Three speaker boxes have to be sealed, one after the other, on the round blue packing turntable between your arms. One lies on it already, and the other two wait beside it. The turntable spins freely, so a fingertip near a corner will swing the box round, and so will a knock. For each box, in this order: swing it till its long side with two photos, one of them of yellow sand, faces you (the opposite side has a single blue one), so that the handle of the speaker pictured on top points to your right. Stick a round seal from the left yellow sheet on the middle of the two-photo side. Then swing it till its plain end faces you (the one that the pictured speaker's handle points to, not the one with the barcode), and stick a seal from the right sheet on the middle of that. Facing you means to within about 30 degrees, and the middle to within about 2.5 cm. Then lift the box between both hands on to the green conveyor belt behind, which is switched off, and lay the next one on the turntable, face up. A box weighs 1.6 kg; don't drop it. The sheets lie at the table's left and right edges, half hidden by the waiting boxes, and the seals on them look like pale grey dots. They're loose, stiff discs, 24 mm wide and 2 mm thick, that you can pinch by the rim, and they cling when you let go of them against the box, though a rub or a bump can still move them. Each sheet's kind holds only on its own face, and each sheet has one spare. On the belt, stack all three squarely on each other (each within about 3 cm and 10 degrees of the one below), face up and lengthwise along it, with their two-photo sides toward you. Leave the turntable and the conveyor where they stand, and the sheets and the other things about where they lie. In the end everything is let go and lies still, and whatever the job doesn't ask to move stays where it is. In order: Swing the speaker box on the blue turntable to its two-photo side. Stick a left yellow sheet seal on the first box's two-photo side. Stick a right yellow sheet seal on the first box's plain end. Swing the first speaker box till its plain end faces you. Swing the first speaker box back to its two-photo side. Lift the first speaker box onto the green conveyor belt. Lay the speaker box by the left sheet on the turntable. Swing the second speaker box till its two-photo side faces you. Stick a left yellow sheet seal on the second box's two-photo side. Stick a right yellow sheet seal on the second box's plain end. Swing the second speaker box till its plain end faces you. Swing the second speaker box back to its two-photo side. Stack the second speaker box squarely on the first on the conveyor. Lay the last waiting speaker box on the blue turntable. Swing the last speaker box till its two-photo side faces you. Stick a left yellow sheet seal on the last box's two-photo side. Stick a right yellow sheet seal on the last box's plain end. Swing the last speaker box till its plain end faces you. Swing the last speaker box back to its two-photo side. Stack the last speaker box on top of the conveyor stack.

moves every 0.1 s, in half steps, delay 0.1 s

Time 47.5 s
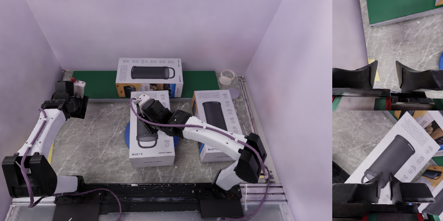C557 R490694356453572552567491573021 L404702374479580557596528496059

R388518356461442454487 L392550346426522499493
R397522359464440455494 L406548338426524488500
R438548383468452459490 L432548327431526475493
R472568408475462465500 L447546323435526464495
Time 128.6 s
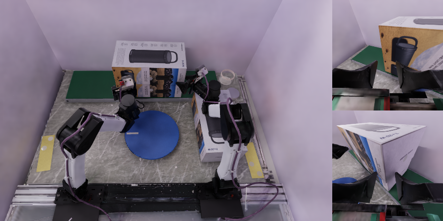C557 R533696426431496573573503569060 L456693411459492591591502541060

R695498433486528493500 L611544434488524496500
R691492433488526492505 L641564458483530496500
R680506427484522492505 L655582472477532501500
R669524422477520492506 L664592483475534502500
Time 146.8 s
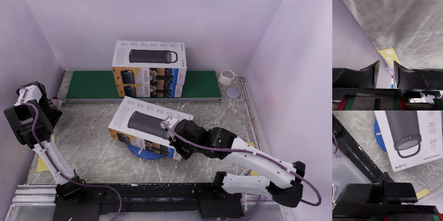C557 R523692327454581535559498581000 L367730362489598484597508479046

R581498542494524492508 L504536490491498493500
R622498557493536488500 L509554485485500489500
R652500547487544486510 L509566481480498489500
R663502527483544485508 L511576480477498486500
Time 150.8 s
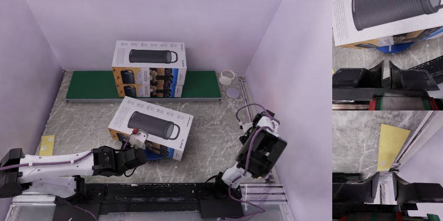C557 R622729335519598489594485530043 L480711330523565573590515459018

R502498504 L554524547565480442500
R502498504 L547504550559484445500
L549466540544488451500
L544444527532490458500
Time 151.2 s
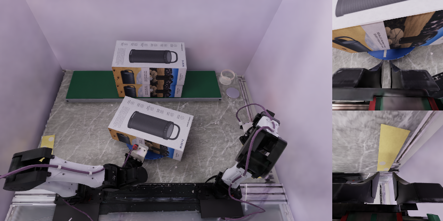C557 R622729336519598489594485530043 L483725333527542586593513465018

L538434519522492465500
L524446511515492474500
L515460509512494482500
L509468507510494487500
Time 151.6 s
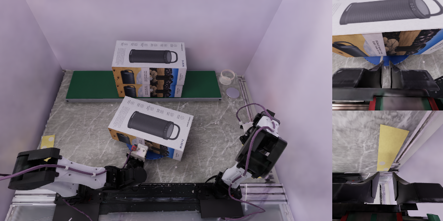C557 R622729336519598490594484530043 L488721335530532590594504467018

L507474506507496491500
L503482503504496494500
L503488501
L504492498
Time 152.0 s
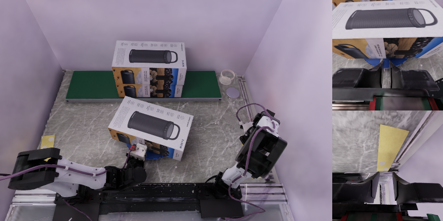C557 R622729336519598490594484530043 L488719336529527592595502469018

L504494500
L504494500
L504494500
L504496500
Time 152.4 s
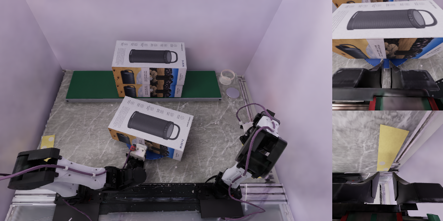C557 R622729336519598490594484530043 L488718336529527592595502470018

hold
L500504500
L499506498
L499506498
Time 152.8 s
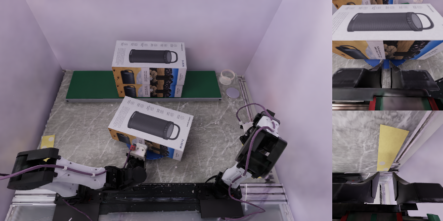C557 R622729336519598490594484530043 L489717336529526592595501470018

L499504498
hold
hold
hold
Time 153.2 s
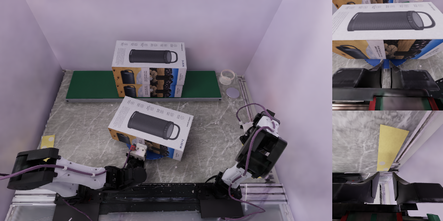C557 R622729336519598490594484530043 L489717336529527592595502470018

hold
L501484493490502502500
L499464487481502506500
L481432486461502516500
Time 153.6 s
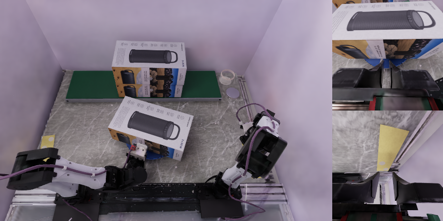C557 R622729336519598490594484530043 L490715336529529591595500469018

L456416488444500528500
L398442515437496546500
L349482533435494562500
L307524531434498569504
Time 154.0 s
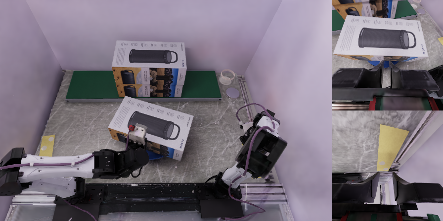C557 R622729336519598490594484530043 L487696339527545585596494472018

L296530521433506567505
L303514490434516549507
L313498468437522535500
L336490434442528518505
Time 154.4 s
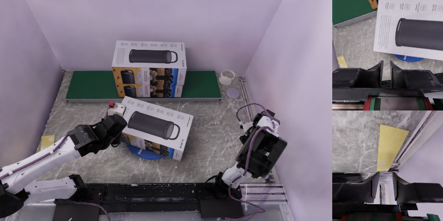C557 R622729336519598490594484530043 L456695347505572569598510482023

L358486414446532505500
L384498414452534499506
L403506424458534494500
L408534472458532503506
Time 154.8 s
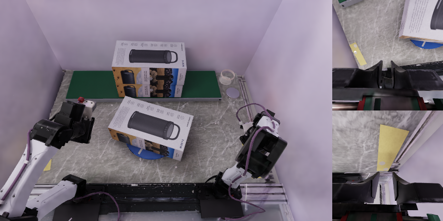C557 R622729336519598490594484530043 L426690338503587550598507482030

L407554515458532509500
L392570554456532514506
L372582573454530515500
L351576569462528512506
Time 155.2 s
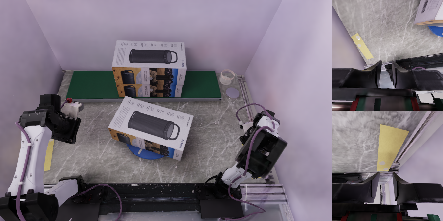C557 R622729336519598490594484530043 L412698339501596529597506477035

L338568564470526511500
L331564541473526509506
L328570525471526508500
L348588510467522514500
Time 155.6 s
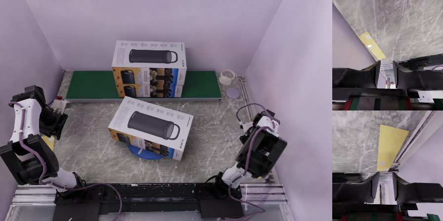C557 R622729336519598490594484530043 L387709347500600508596502472042

L368600506465520521500
L403596506470516528500
L424586510476512530500
L447558509484510524500
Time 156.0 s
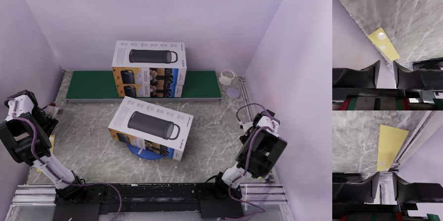C557 R622729336519598490594484530043 L369723348493599491594504467043

L468538502490506517500
L487526495492506508500
L499520492493506503500
L504520488491506499500
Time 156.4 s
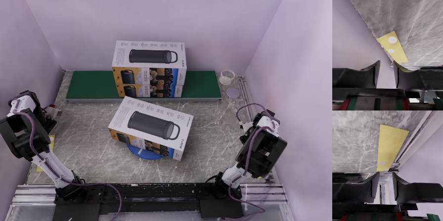C557 R622729336519598490594484530043 L363727350483598489593512466043

L507520486490506498500
L509522485491506495500
L508520488491506495500
L505514491494504496500
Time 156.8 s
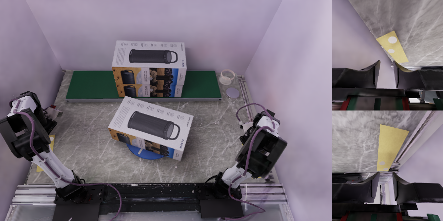C557 R622729336519598490594484530043 L363729349483598487593511465043

L501506497
hold
hold
hold
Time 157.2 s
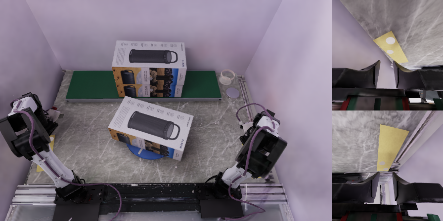C557 R622729336519598490594484530043 L363730349484598486593510463043

L502508499497500499500
L502516499495500498500
L503534497489500494500
L504548494484500492500
L505550491483500490500
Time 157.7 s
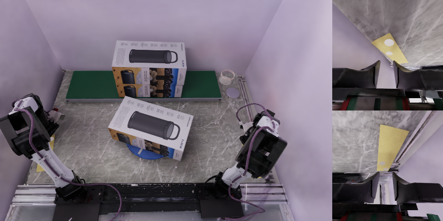C557 R622729336519598490594484530043 L364733348486597482593507463043

L505544491485500491500
L503528497491500495500
L500518500494500496500
L498514501
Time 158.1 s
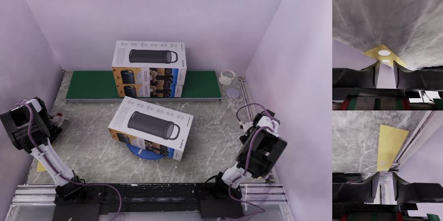C557 R622729336519598490594484530043 L365740346490596474592500462043

L500514500
L501514502500498496485
L502514504500498496485
L502514504502498495489
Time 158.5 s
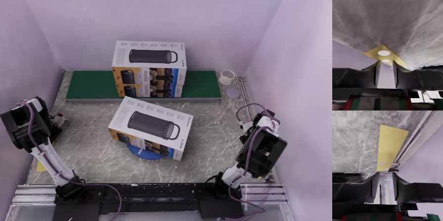C557 R622729336519598490594484530043 L365740346488595472592500461035

L502514506502496495500
L502514506502496495500
L502512506502498495500
L504514505502496495489
